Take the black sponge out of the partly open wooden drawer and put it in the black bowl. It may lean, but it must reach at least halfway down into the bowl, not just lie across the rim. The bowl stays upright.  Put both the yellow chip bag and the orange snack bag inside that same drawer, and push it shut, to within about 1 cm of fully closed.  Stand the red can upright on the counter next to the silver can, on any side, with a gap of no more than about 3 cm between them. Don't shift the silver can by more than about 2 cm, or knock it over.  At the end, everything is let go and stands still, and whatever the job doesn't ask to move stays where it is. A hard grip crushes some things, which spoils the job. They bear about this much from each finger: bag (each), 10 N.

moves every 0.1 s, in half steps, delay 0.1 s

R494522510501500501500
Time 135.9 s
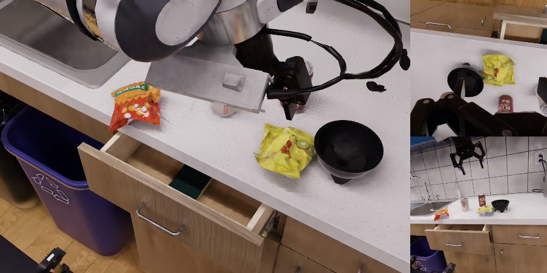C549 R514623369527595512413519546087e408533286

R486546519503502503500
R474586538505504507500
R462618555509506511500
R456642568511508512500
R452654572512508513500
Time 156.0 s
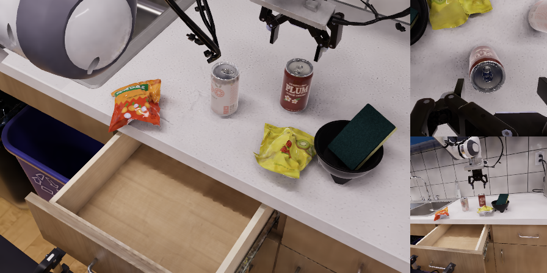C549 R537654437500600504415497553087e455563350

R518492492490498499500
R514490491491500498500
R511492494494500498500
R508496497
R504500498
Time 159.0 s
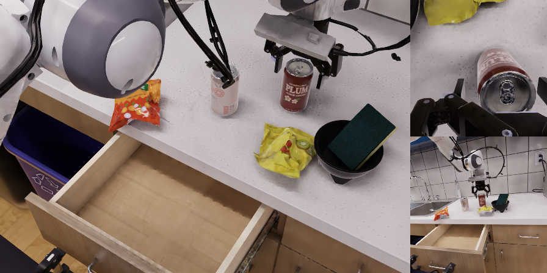C549 R541674439501600500414501552087e460575356

R499496499
hold
hold
hold
hold
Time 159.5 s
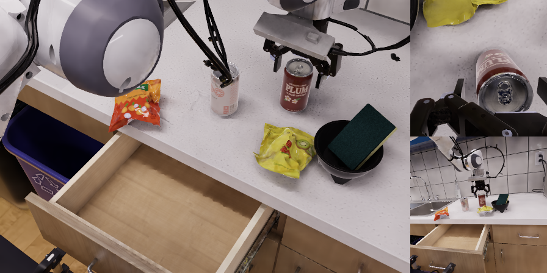C549 R541673438500600500415500552087e460574356

R500502500499500501460
R500502500499500501460
R500502500499500501460
R500502500499500501460
R500502500500500500460
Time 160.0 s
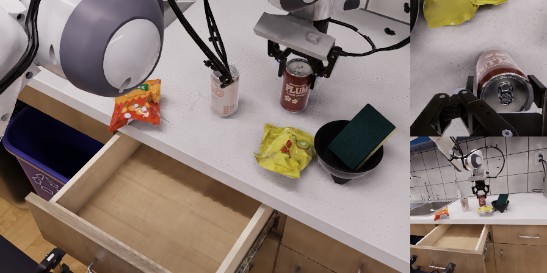C549 R541673438500600500415500552062e460574355

R500502500499500501460
R500502500500500500460
R500502500500500500460
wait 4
R500484500
R500466500
R500452500
R501438501
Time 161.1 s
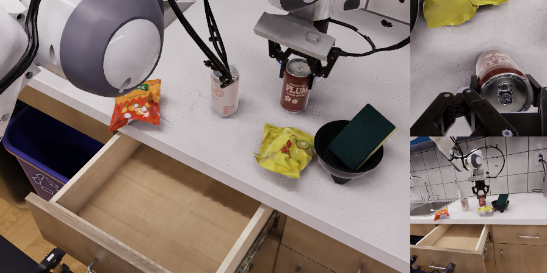C549 R540673438500600500415500552059e460574355

R501442501
R501454501
R503468500
R503478500
R503480500
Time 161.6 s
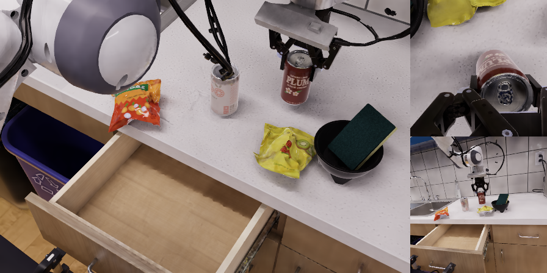C549 R540668438500600500415500552059e459572355

R503480500
R503484500
R503490500
hold
hold
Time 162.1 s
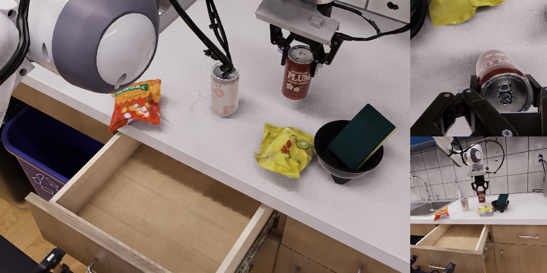C549 R541665439500600500415500552059e459571354

R501504499
R501504499
R501504499
R501504499
R501504499
R501504499
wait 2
R474504511
R448504526499498499490
R404502548
R368500565
R366494563501496499490
R378492553
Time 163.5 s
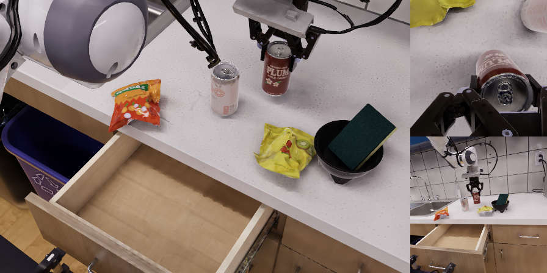C549 R528667446499600499414499551059e455571357

R412504527
R440520508
R468534493
R482544487
R491530489
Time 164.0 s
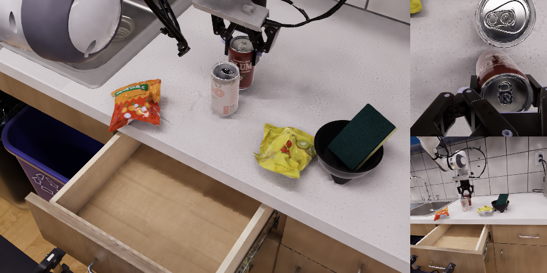C549 R513671452498600498413499550059e449568359

R495514493
R496502499
R496502499
R496502499
R496502499
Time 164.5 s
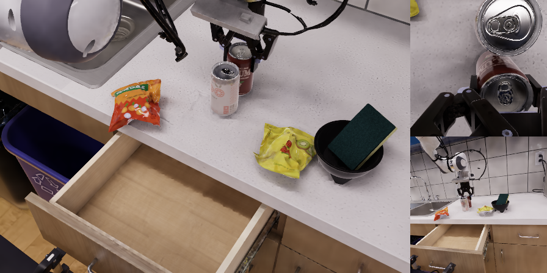C549 R513673451499600499413500550059e449568358

R496502499
R497502497
R497502497
R497502497
hold
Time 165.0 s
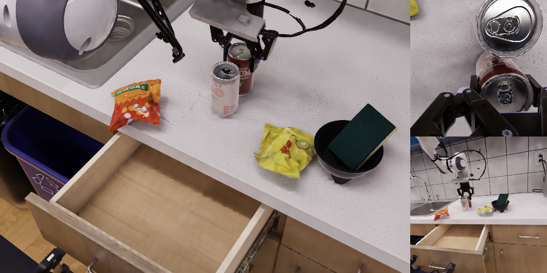C549 R513673451500600500413500550059e449566358

hold
hold
hold
R500502500499500501529
R500502500499500501529
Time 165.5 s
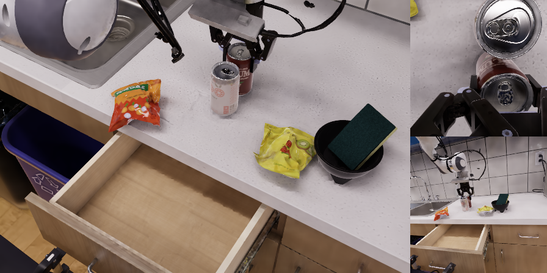C549 R512673450500600500413500550059e448566358

R500502500499500501529
R501500501500500500521
R503498503500500500513
R503498503
R503498503
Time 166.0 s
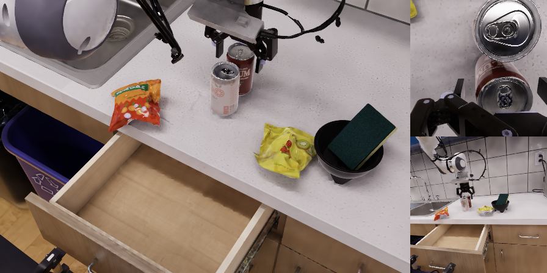C549 R512674450500600500413500550087e448566358

R503498503
R503498503
R503498503
R503498503
R503498503
hold
R501474501
R500450500
R503424497
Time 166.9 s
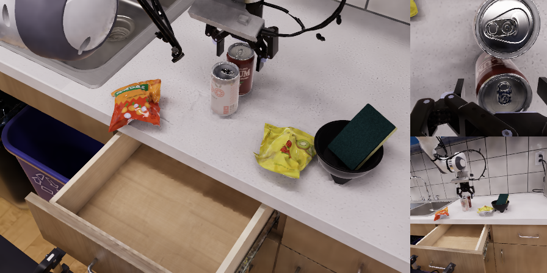C549 R512673451500600500413500550087e448566357

R501404493
R512420468499494499500
R521442446499488499500
R539474411499476499500
R548498382499468501500
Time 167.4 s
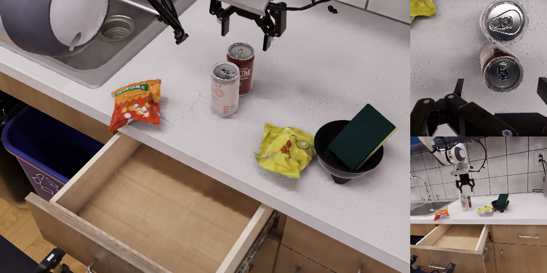C549 R515659449500600500412500548087e448561353

R558510353499460501500
R563510339501456501500
R560508342503456500500
R553506347504456498500
R538504376505462497500
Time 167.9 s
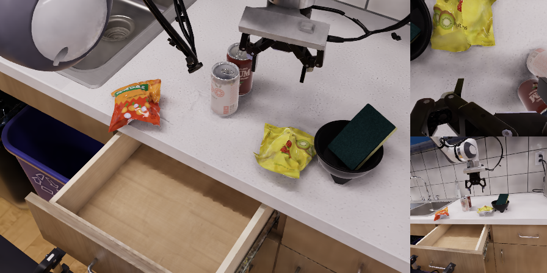C549 R530660424498600498404499528087e451555344

R524504401505468497500
R505502440504478496500
R494500471504486496500
R488498489504490496500
R488498495504492496500
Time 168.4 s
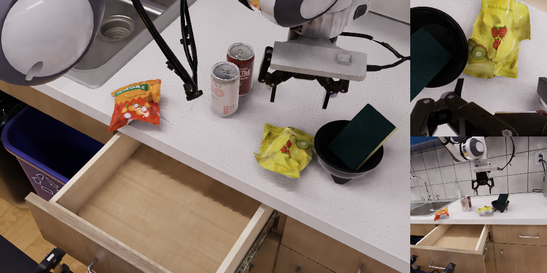C549 R536661409498600498401498516087e452551337

R490500496503494497500
R490500496503494497500
R491500495503496497500
R493498496
R496498496
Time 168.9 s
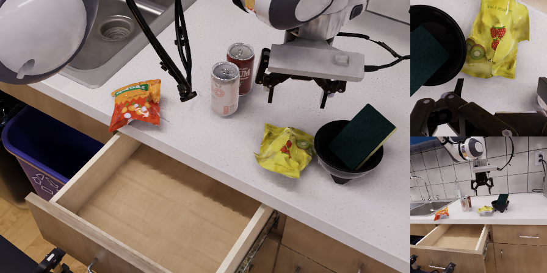C549 R534661409499600500401499513087e451550336

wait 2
R504502501
R504502501
R504502501
R504502501
R504502501
R504502501
R503502503
R503502503
R503502503
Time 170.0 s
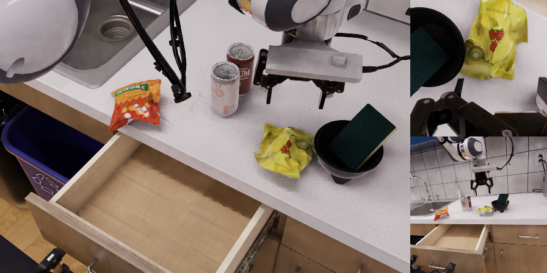C549 R534661408500600500401500513087e450549336

R509506514495512493463
R516510525494526486463
R527518542489548474466
R533524559485564465476
R536532564484570461485
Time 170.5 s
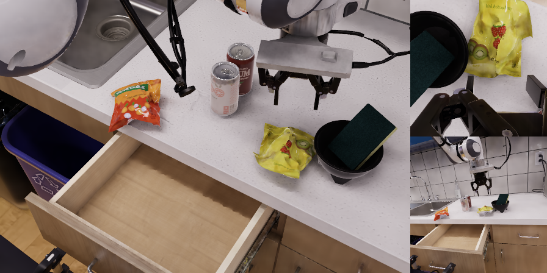C549 R536661410507600496404508526061e449551339

R539538567484572461494
R540568557485562465500
R540596546486554471500
R533614526489538482500
R528622514492524491500
